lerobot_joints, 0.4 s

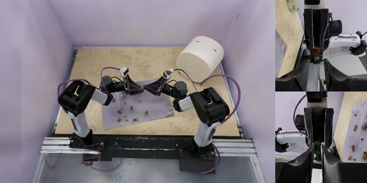R joints 24 106 34 77 -44 85, 305 -13 172, 37 93 5, 14 0 -99, 12. L joints -22 107 35 76 54 -85, 290 17 170, 23 -97 4, -14 1 99, 27. Camera -139 -23 915, 48 7 -87, 8 -100 -3
{"right_j1.pos": 24.0, "right_j2.pos": 106.3, "right_j3.pos": 33.8, "right_j4.pos": 77.1, "right_j5.pos": -44.1, "right_j6.pos": 85.2, "right_grip.pos": 14, "left_j1.pos": -21.8, "left_j2.pos": 106.5, "left_j3.pos": 35.2, "left_j4.pos": 75.9, "left_j5.pos": 54.5, "left_j6.pos": -85.1, "left_grip.pos": 31}

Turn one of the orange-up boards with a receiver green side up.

{"right_j1.pos": 21.4, "right_j2.pos": 101.6, "right_j3.pos": 31.6, "right_j4.pos": 70.2, "right_j5.pos": -46.4, "right_j6.pos": 81.2, "right_grip.pos": 0, "left_j1.pos": -19.4, "left_j2.pos": 103.9, "left_j3.pos": 35.7, "left_j4.pos": 68.4, "left_j5.pos": 57.9, "left_j6.pos": -80.1, "left_grip.pos": 41}
